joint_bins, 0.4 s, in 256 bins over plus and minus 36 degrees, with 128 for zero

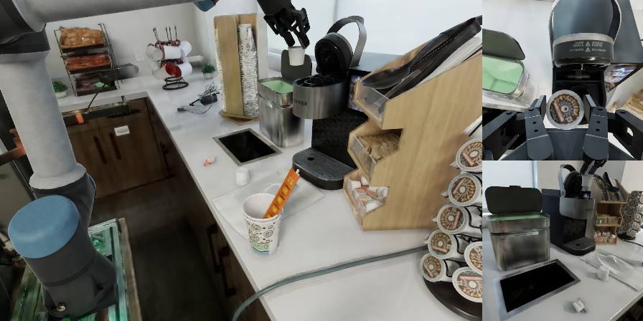R joints -186 -84 82 -122 -83 -11, 670 95 402, 57 7 -82, 12 -99 0, 46. Camera 211 -548 497, 33 80 -50, 90 -43 -9

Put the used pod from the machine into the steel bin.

179 188 66 131 99 170 17
